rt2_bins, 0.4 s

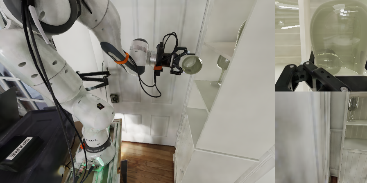R 505 175 174, 91 -41 -4, -4 0 -100, 81. Camera 187 -360 355, 5 85 -53, 100 -8 -4

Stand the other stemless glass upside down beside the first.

0 130 135 152 74 147 130 137
